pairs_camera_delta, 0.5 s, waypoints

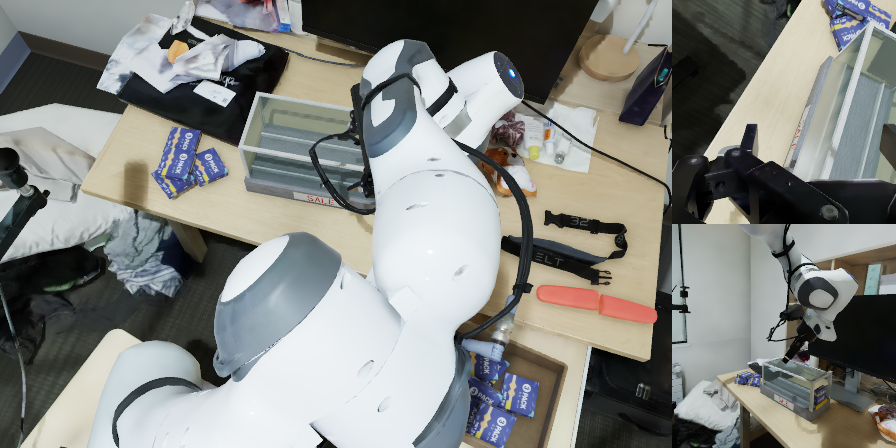R 17 -103 1001, -60 25 76, -17 -97 19, 88. Camera 1122, 0 -43 -90

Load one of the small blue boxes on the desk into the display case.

position x=-190 y=-31 z=+25 rotation rx=+18.4 ry=+14.6 rz=-32.5 grip=-1
